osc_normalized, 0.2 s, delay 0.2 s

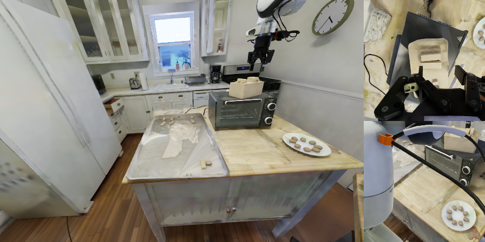R 591 -318 355, 1 -2 -100, -94 35 -2, 66. Camera 298 483 428, 71 -53 -47, -63 -78 -7

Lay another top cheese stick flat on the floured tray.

[-0.002, -0.036, -0.002, 0.000, 0.000, 0.000, -0.50]
